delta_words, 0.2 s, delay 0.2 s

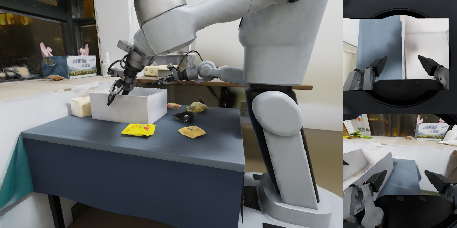R -95 139 1082, -95 26 15, 15 -3 99, 98. L -238 184 800, -52 83 19, 35 0 94, 87. Camera 272, 0 28 96, 100 0 0

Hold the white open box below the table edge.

R close 49 L right 0 close 52
